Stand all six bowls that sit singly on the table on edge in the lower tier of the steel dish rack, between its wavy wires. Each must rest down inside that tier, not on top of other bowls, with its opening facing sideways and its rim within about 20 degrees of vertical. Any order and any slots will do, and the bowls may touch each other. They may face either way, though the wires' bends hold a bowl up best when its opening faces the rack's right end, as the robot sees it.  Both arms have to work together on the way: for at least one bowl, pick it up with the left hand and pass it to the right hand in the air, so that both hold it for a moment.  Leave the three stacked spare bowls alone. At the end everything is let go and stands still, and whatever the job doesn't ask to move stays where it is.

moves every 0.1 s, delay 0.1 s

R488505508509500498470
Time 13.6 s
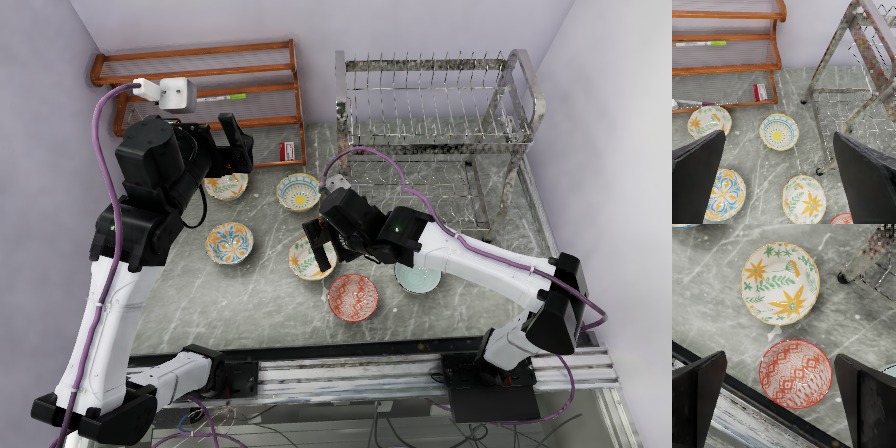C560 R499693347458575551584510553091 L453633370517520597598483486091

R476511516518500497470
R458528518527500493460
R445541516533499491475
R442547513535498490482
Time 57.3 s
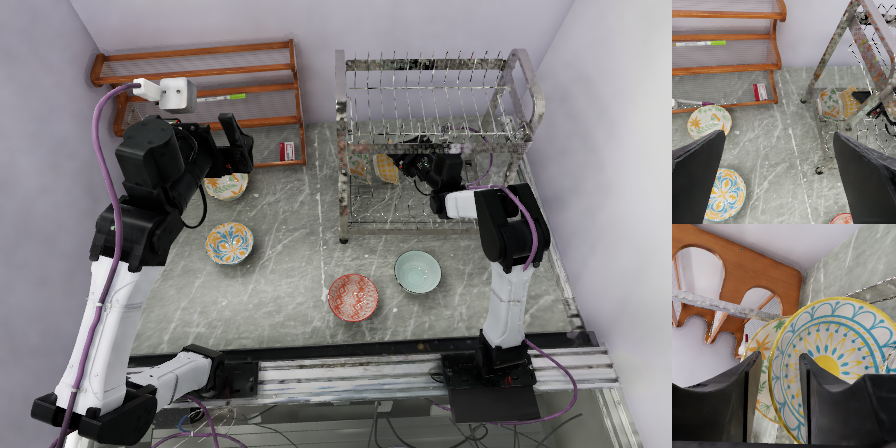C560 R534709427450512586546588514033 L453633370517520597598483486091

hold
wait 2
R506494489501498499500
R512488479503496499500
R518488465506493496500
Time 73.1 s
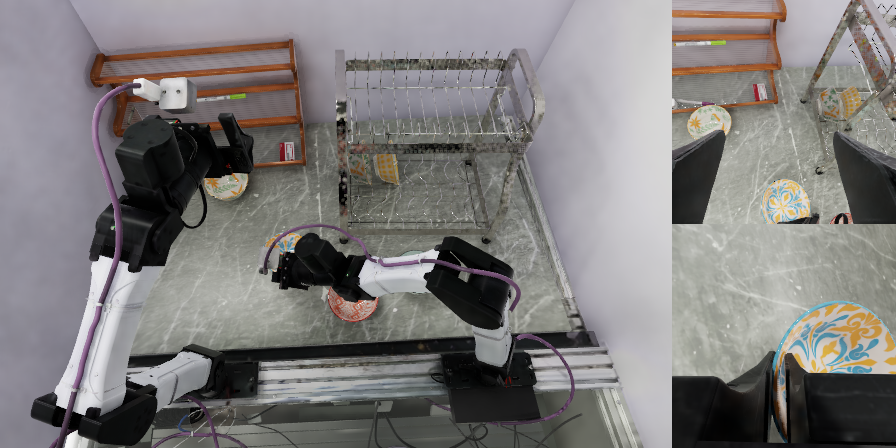C560 R467722345415545527515471595009 L453633370517520597598483486091

R565406516496538550491
R571427520493537547491
R574443525491536546491
R578450531490535545492
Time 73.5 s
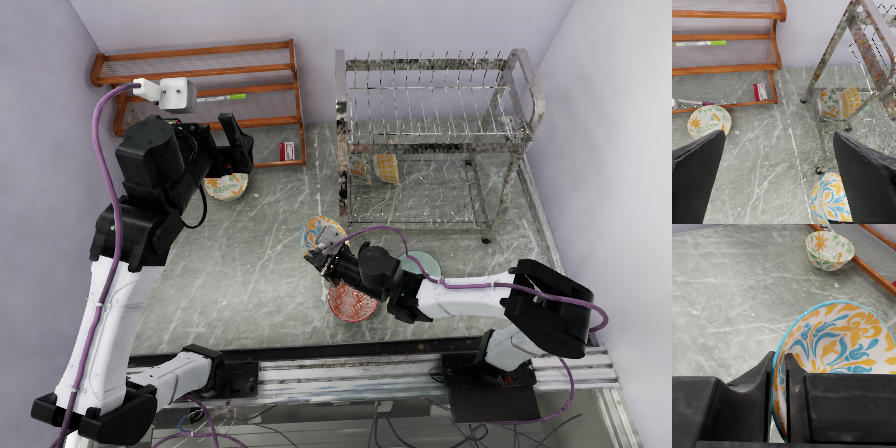C560 R486699347417512555554489583009 L453633370517520597598483486091

R579454537490534548492
R579458540491533550492
R576467544491530551492
R575477546491527550492
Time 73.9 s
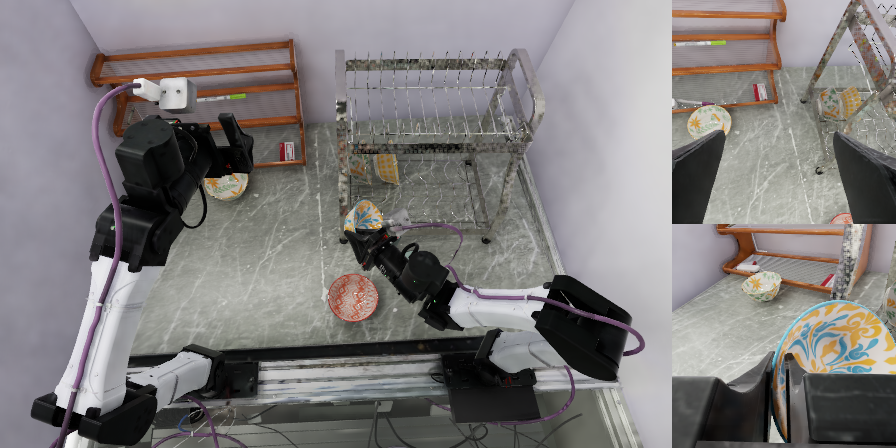C560 R510691358441491580578521559009 L453633370517520597598483486091

R570486548493522547492
R564495548494517544492
R555504546494512539492
R550507544495508536492
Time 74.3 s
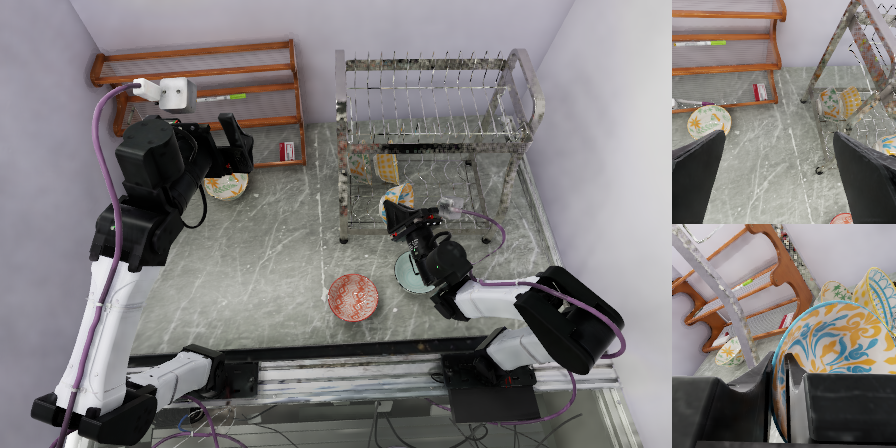C560 R532691376473483595577556532009 L453633370517520597598483486091

R540505548496502534492
R531503556497497533492
R517503565495491529492
R505505568493486525492
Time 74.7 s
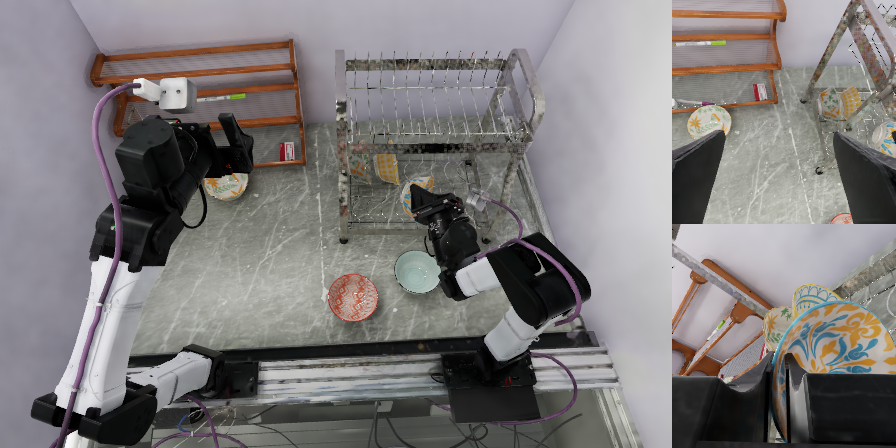C560 R549699393489488599563576516009 L453633370517520597598483486091

R494504565492480521492
R487508563490476518492
R485507551490478513492
R486505540491480510492
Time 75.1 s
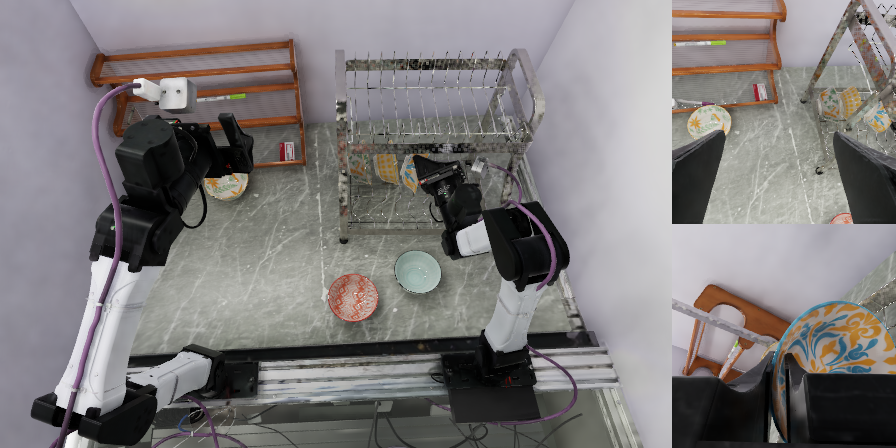C560 R551700415479490597546587519009 L453633370517520597598483486091

R488502524493485507492
R491499517496489505492
R498497511498495503492
R503494509501500501492
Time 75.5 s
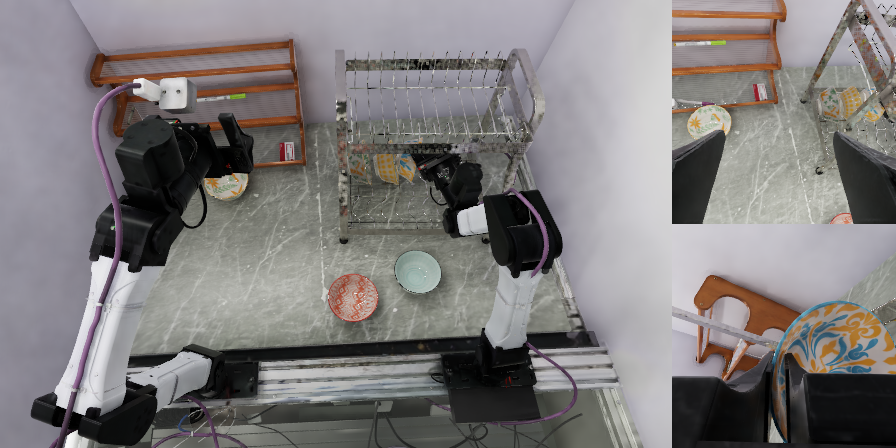C560 R549701423467493594540589521009 L453633370517520597598483486091

R504493507
R504492506
R503492506
R503492506
R503492506
R503492506
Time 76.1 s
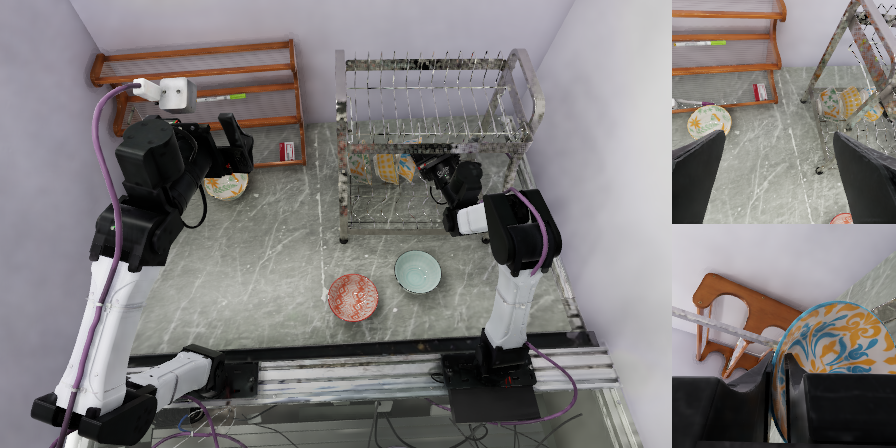C560 R548701424467493594540589521009 L453633370517520597598483486091

R503494505
R503497504
R503500502
R502502501
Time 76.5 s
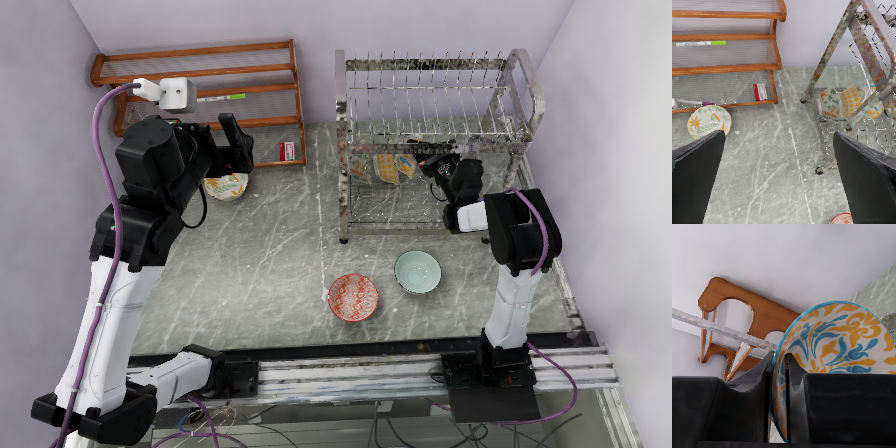C560 R549699425467491594540589522009 L453633370517520597598483486091

hold
hold
hold
hold
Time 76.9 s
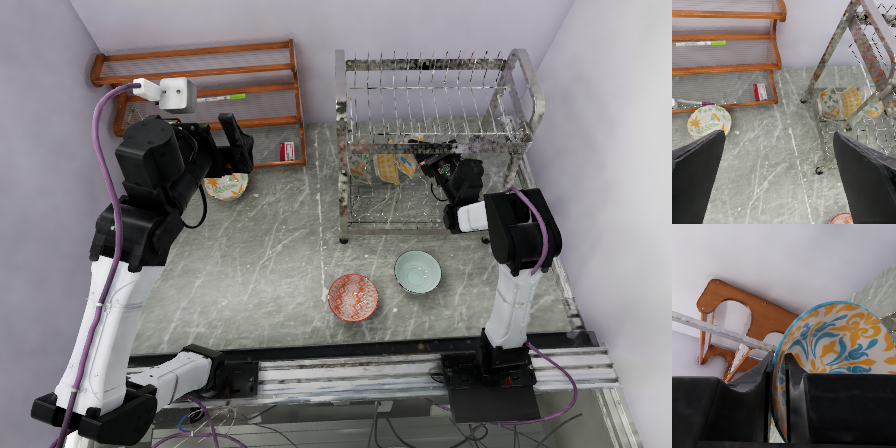C560 R549700425468492594540589522009 L453633370517520597598483486091

hold
R499496498502497505492
R499492495504495510492
R501499497504496509492
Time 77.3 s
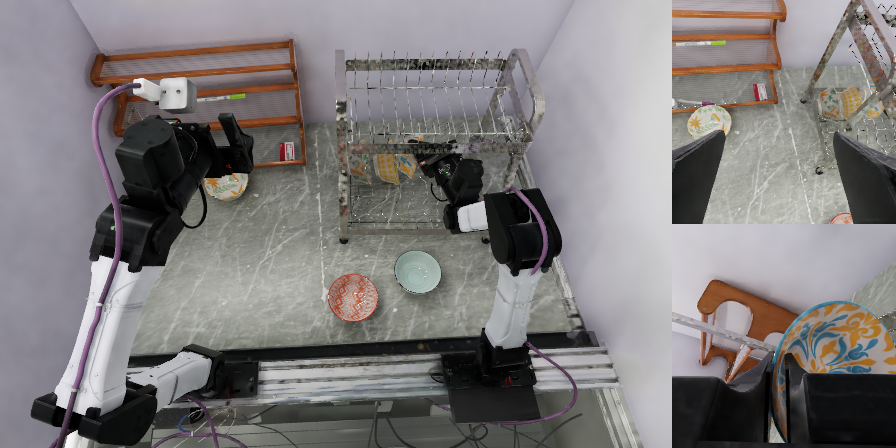C560 R549700425468492594538590521009 L453633370517520597598483486091

R502503498505496506492
R501509499505497499492
R500512500504497494492
R498515499501496489492
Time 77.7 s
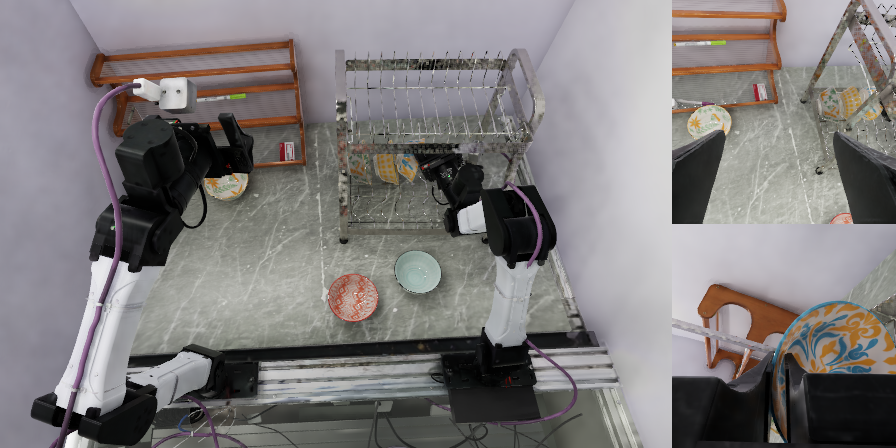C560 R552705426468490594533592521009 L453633370517520597598483486091

R496524498496495485492
R494526497494493482492
R493527497493492481492
R491524496493491482492
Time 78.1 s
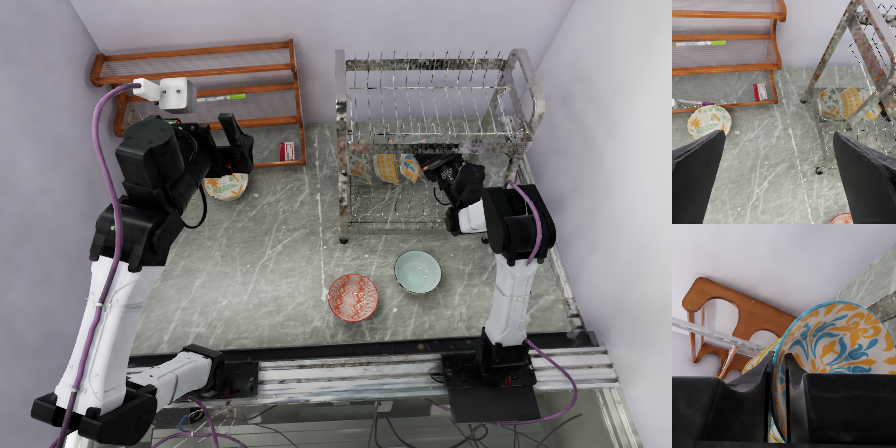C560 R552707427466493594541589521009 L453633370517520597598483486091

R489522494493491483492
R493517495494495488492
R496512496495498492492
R497512496495499494492
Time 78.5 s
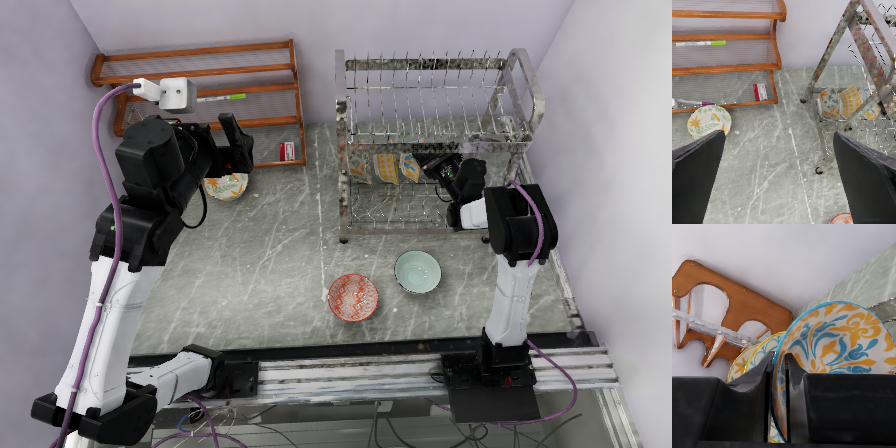C560 R551708428462496592548585524009 L453633370517520597598483486091

R497512496495499495492
R497512496495499495492
R497512496495499495492
R497512496495499495492
R497512496495499495492
R498512496495499496492
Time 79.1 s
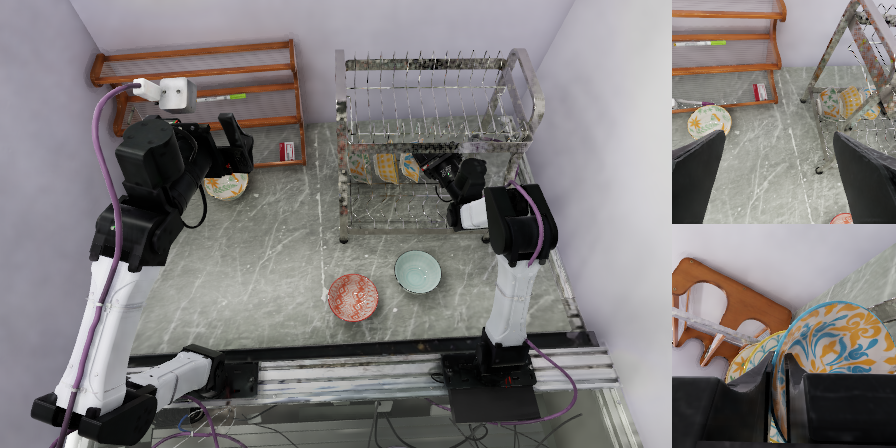C560 R551708428461496592549584524009 L453633370517520597598483486091

R499511496495499497492
R499510496496499499492
R498509496496499500492
R498508497497499501492
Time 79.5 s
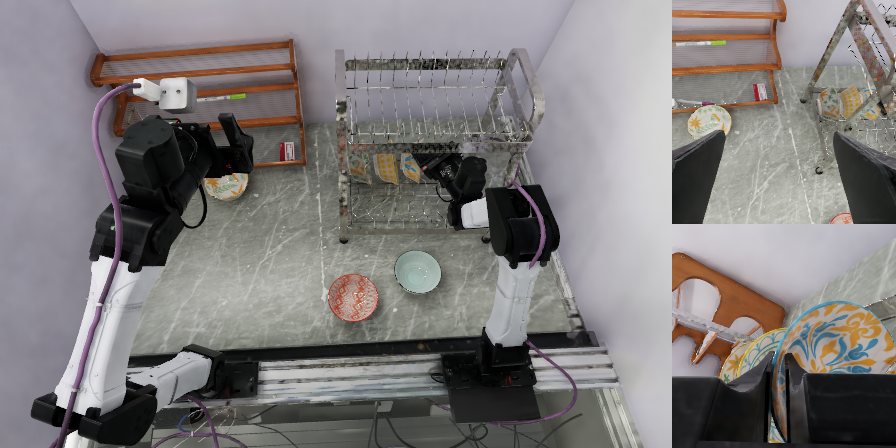C560 R552709428461499592552582523009 L453633370517520597598483486091

R499508497497499501492
R499508497497499501492
R499508497
R499508497
R499507497
R499507497
R499507498
R499507498
R500504499499500500526
R500502499500500500526
R501502500500500500523
R501489504505501500500
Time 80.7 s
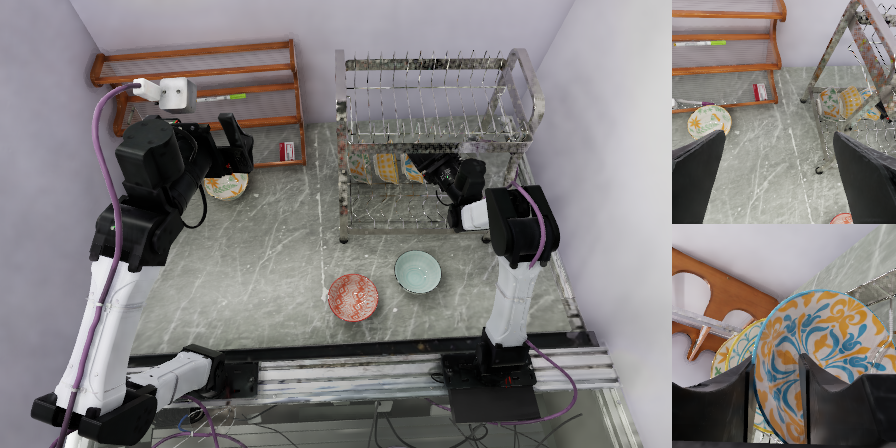C560 R551713426461504592552583518033 L453633370517520597598483486091

R501487506506501500500
R501487505506501500500
R502487506506501500500
R501487506506501500500
R501487505506501500500
R500487505506501500500
R501487505506501500500
R501488505505500500500
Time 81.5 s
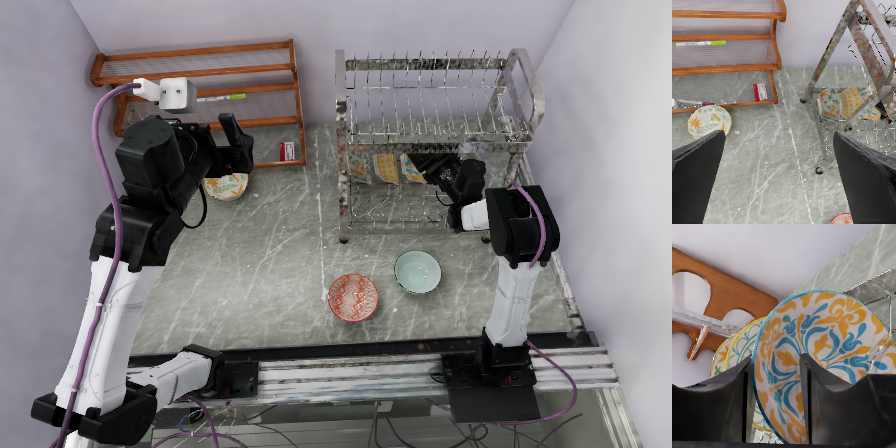C560 R551712426461504592552583519034 L453633370517520597598483486091

R501491504504501500500
R501495502
hold
R501502500
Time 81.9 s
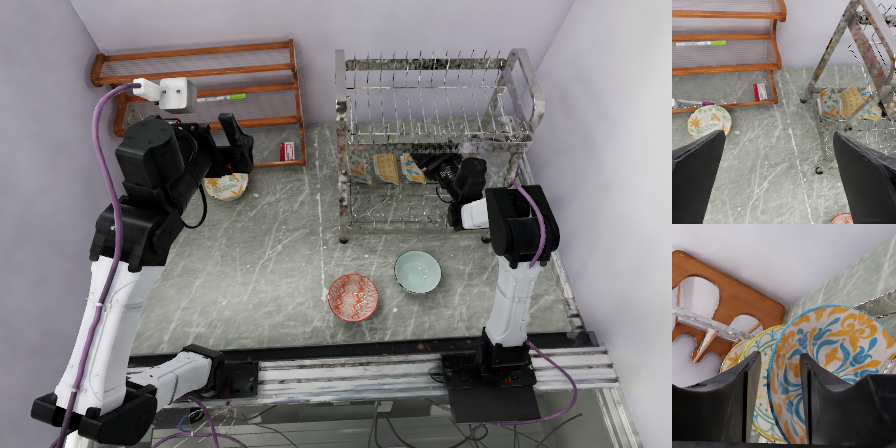C560 R551709427461499592552583523034 L453633370517520597598483486091

R501503500
R501503500
R501502500
hold
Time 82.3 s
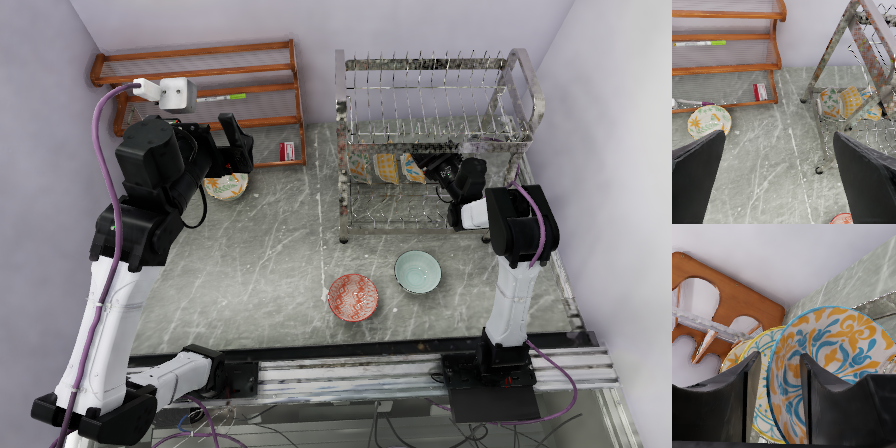C560 R552709427461499592552583522034 L453633370517520597598483486091

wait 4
R506496488501498499500
R512490477503496499500
R516490469505497494500
R519483468509499489500
R519481470514504478500
R518485470517509468500
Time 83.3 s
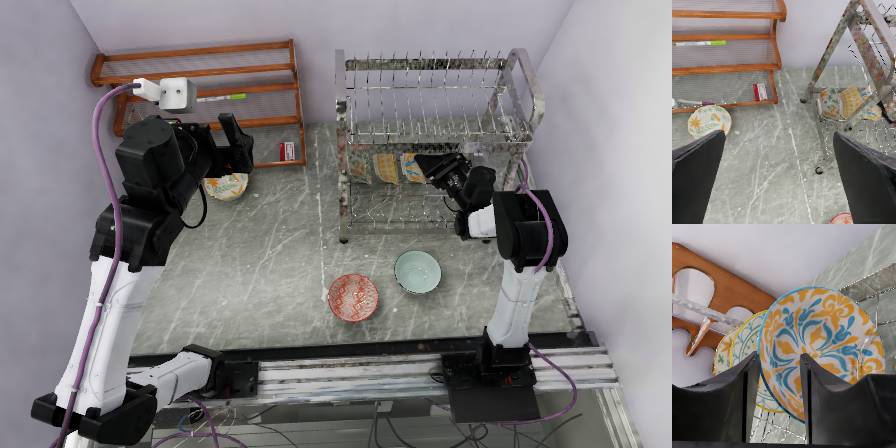C560 R557711420462501592556580522034 L453633370517520597598483486091

R514488467519509461500
R513488466521510457500
R510490463519510453500
R506493460517510451500
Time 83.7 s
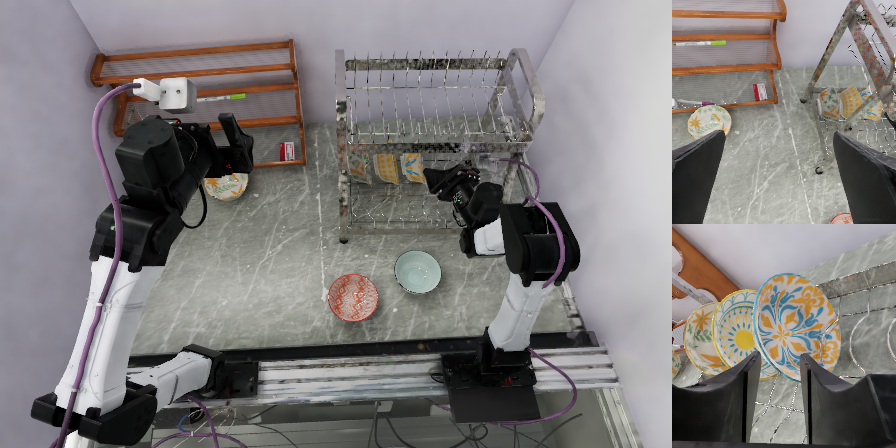C560 R562712410469501595581553526034 L453633370517520597598483486091

R500505451507509450500
R496516444497509451500
R485523436485509460500
R477531431476510468500
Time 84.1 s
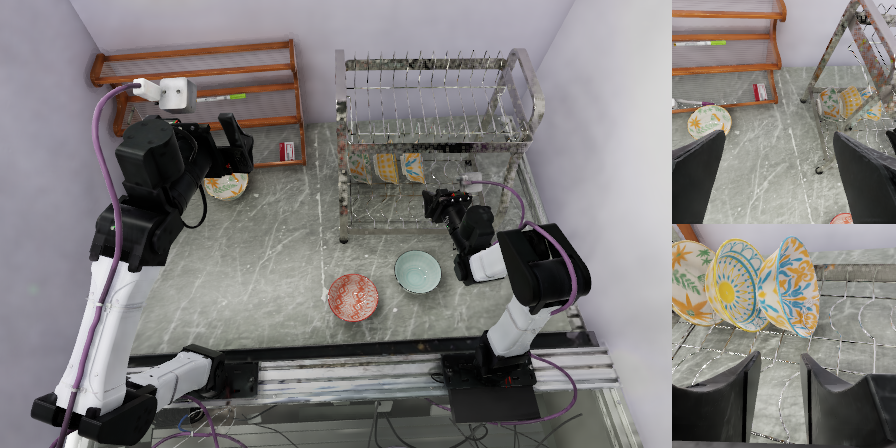C560 R559713395475506597596512524034 L453633370517520597598483486091

R476533427472510476500
R481538423470509480500
R493539420470508480500
R499535420472507479500
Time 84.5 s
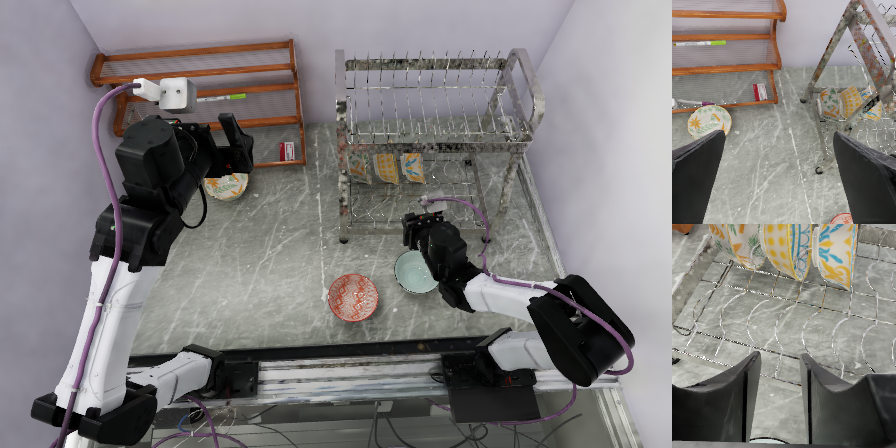C560 R543715371478529593597494525034 L453633370517520597598483486091

R501531422476504479500
R501526425479502480500
R504524438484501484500
R507520452488502487500
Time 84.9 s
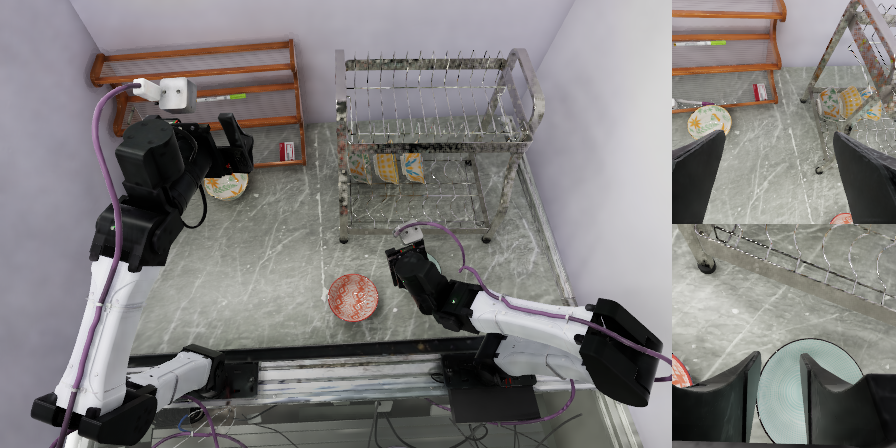C560 R537720351478547585593484533034 L453633370517520597598483486091

R507511474493502493500
R501502489497501498500
R501498498
R501498499
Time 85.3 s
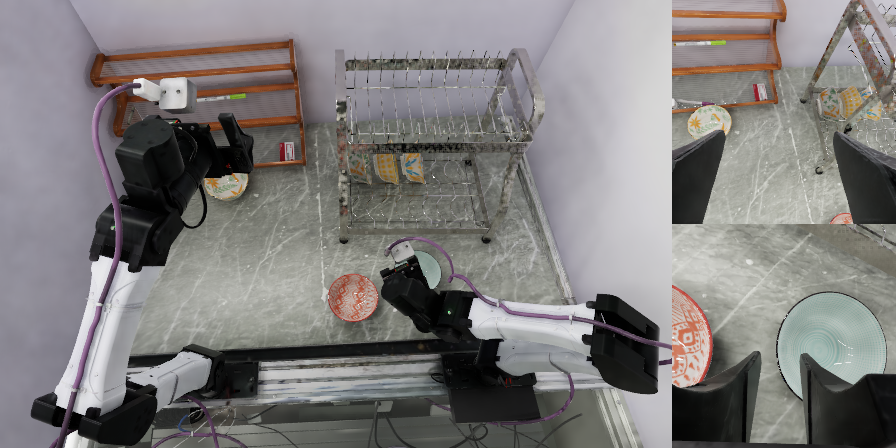C560 R537724342480555581591480537034 L453633370517520597598483486091

R501498499
R501498499
R501498499
R501498499
R501498499
R502499499
R502500500
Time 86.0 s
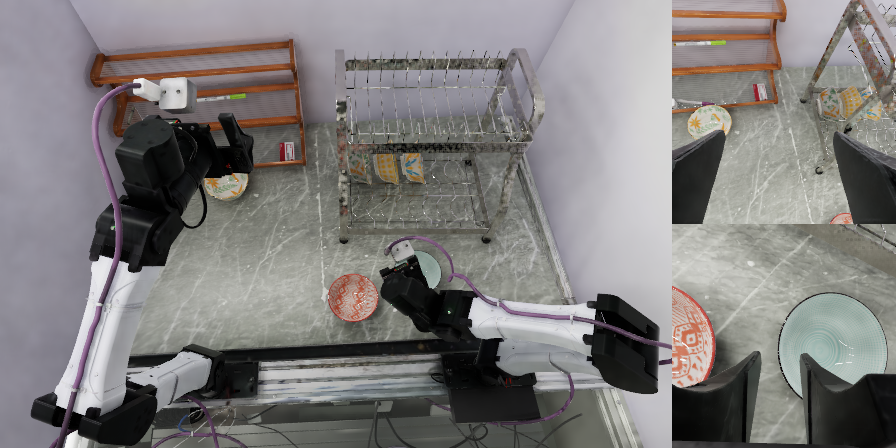C560 R536723342480555581591481536034 L453633370517520597598483486091

R502500500
hold
hold
hold
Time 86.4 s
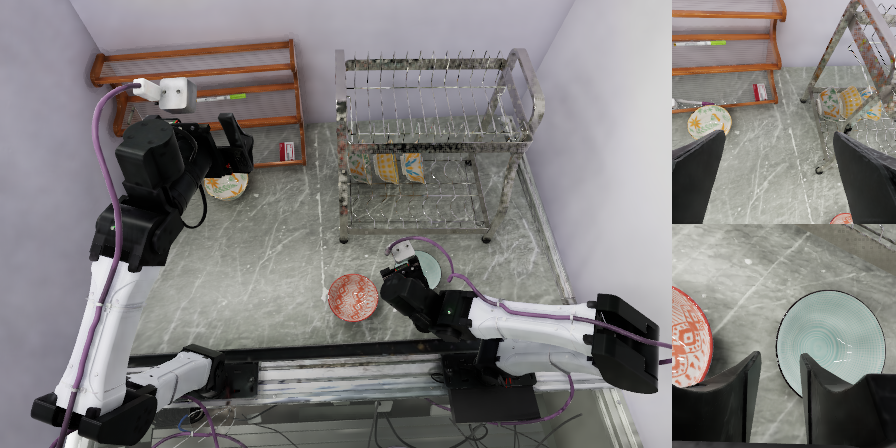C560 R537723342481556581591480535034 L453633370517520597598483486091

hold
R493505507502497502500
R485510514503495505500
R486519519503495504500
R491529519501495503500
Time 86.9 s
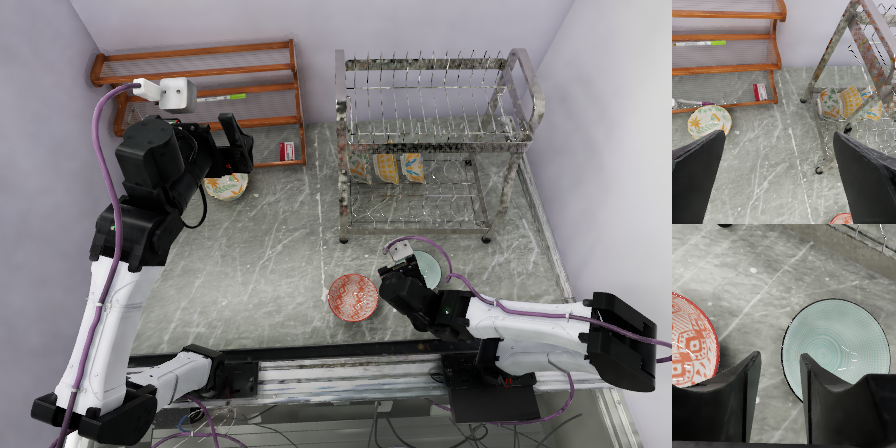C560 R534724343479553582592482536034 L453633370517520597598483486091

R497530516500496501500
R497527514500496502500
R501520508500498501495
R506516503499500499495
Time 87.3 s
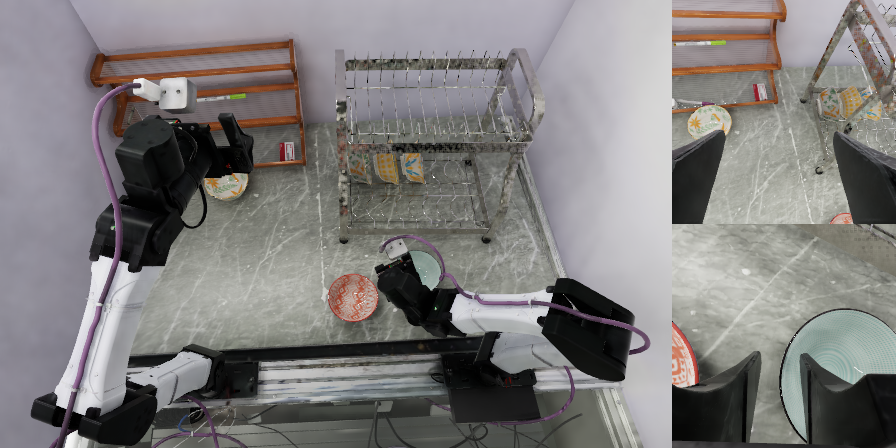C560 R535732348480554582591480535034 L453633370517520597598483486091

R506510499499499500492
R506508499499499500492
R506508499499499499492
R506507499499499499492
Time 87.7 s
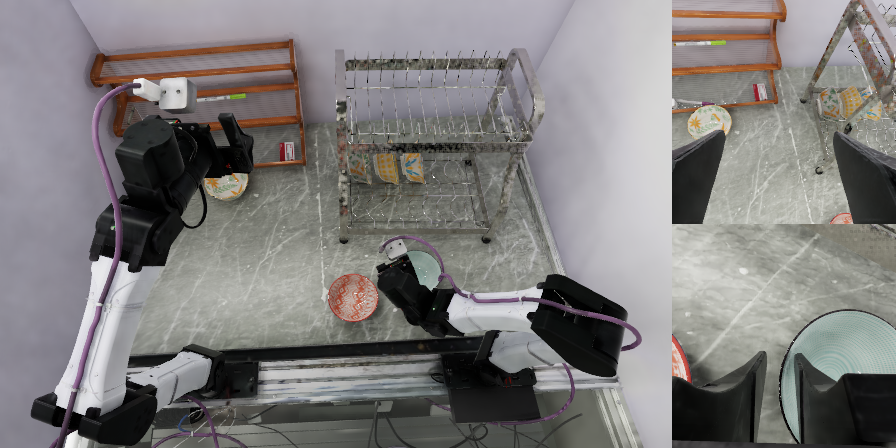C560 R535734349480554582592480535024 L453633370517520597598483486091

R505507499499499499492
R505507499498499499492
R504507498498499499492
R503506498498498499494
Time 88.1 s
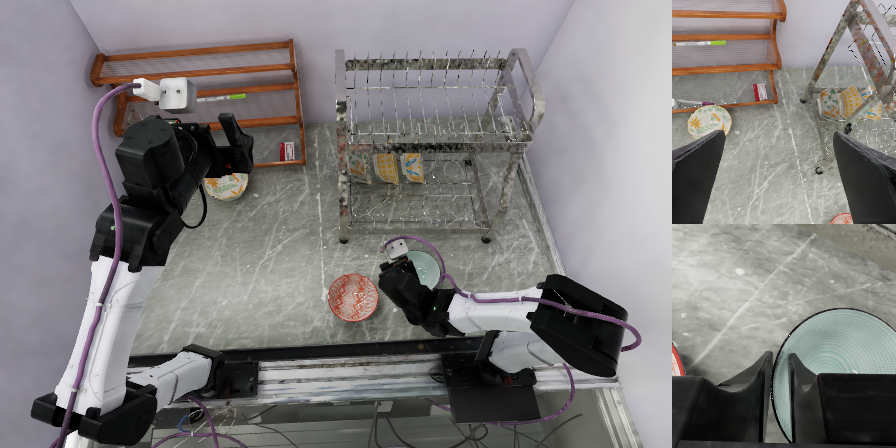C560 R535734349481553582592480534013 L453633370517520597598483486091

R502506497498498499495
R502507496497498499495
R502507495497499499495
R502507495497499499495
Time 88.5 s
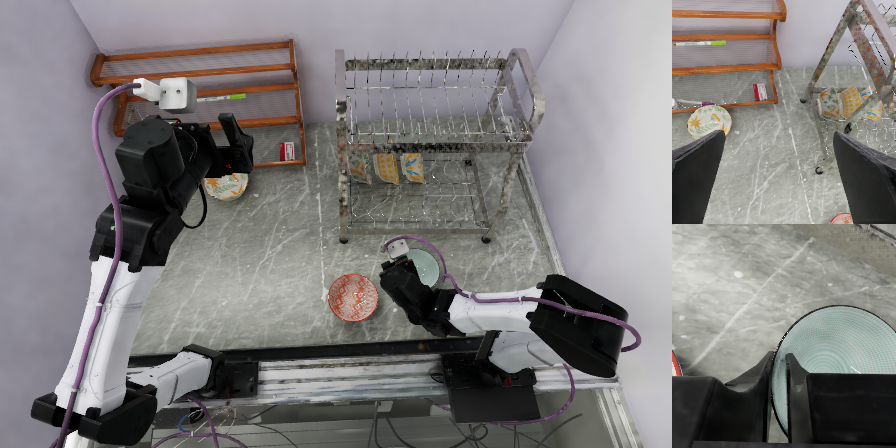C560 R536734350480552583592480534010 L453633370517520597598483486091

R502506495497499499506
R502506495497499499500
R502506495497499498500
R502506495497499498500
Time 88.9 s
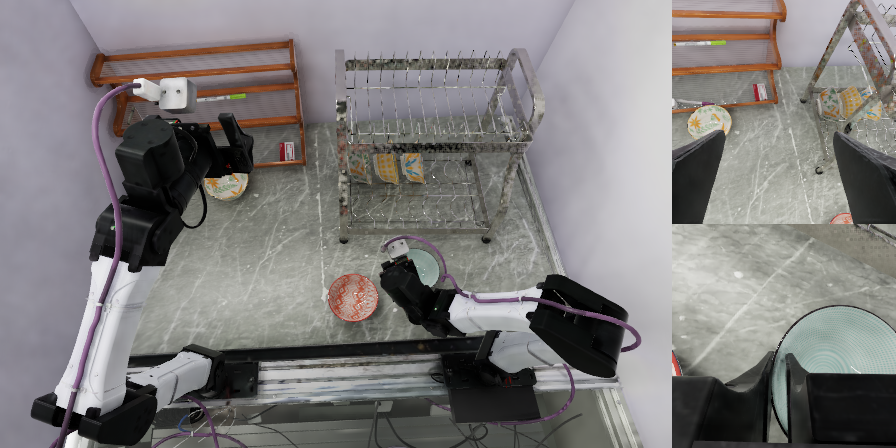C560 R536734350480552583592480534010 L453633370517520597598483486091

R503506496497499499500
R502506496497499499500
R502506496497499498500
R502506496497500498500
R502506496497500498500
R508498492495499495500
R514491489493499491500
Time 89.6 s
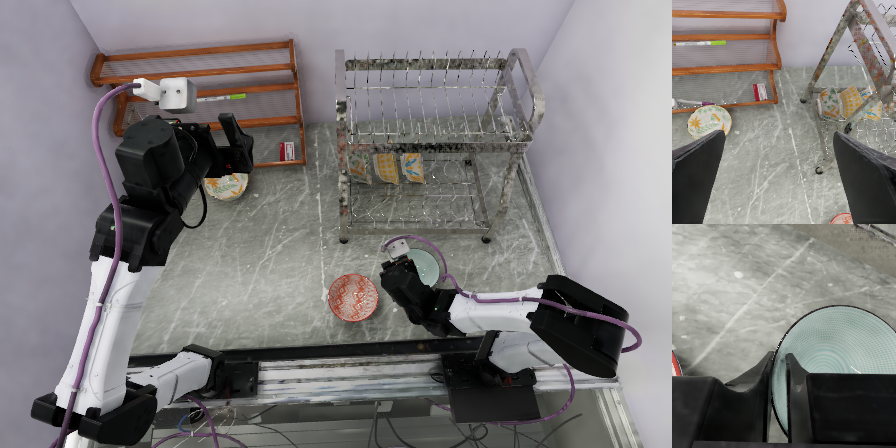C560 R536734350480553583592481535010 L453633370517520597598483486091

R512477490494500492500
R508465495497501494500
R497462505502502501506
R489463512507503506500
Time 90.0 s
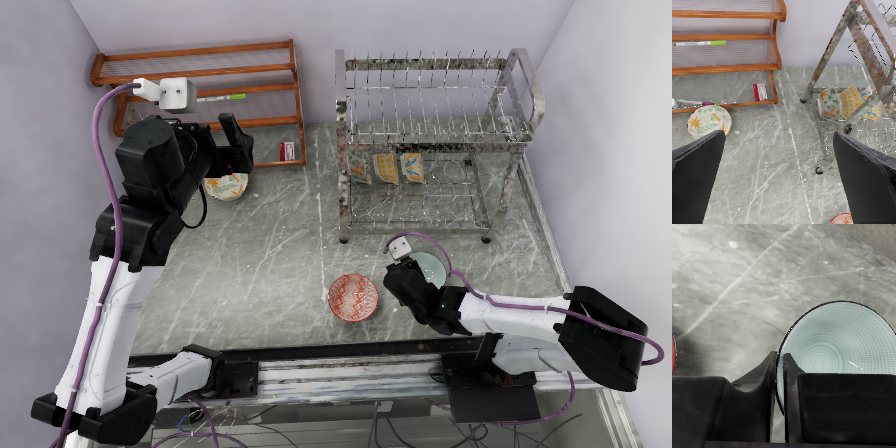C560 R539731346482561577589477540006 L453633370517520597598483486091

R500500500500500500506
R500500500
R500499501501500500506
R500495503
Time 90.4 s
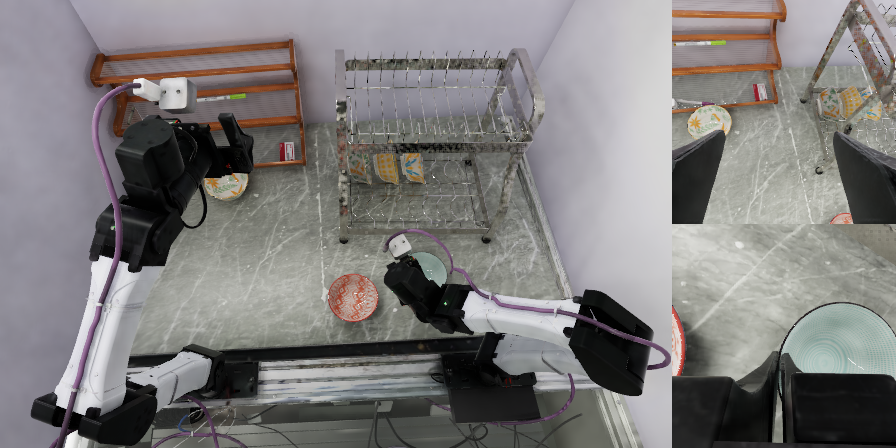C560 R539730345480563575588478541004 L453633370517520597598483486091

R500495503
R500495503502501500534
R500495503502501500534
R500494504503502501526
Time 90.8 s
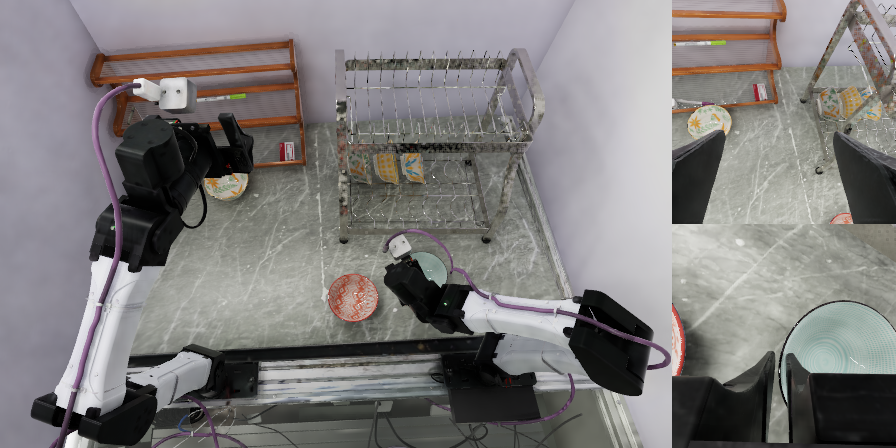C560 R539731344480564575588478542024 L453633370517520597598483486091

R498491506504502502500
R497490507504502502500
R497491507504502502500
R497491507504502502500
R497491506504502502500
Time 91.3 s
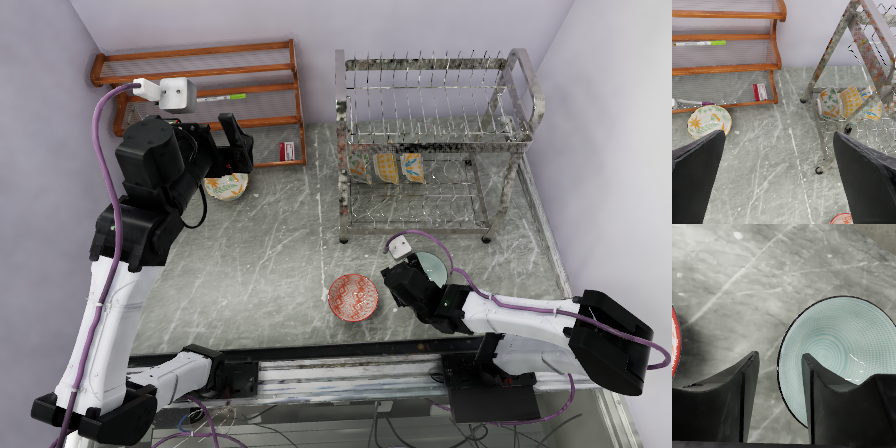C560 R540731344481564574588477542037 L453633370517520597598483486091

R496492505503501502500
R496493504502501502500
R496494503
R496495502
